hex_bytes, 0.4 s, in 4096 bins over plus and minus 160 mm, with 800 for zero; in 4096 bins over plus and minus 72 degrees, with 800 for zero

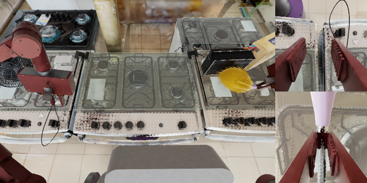R 686 674 375, -14 98 13, 0 -13 99, 13. L -339 535 223, -14 94 -31, -99 -14 3, 31. Camera 756, 0 89 46, 100 0 0

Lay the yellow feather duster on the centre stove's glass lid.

9596D76748008027FBFFF800800800800800800A88
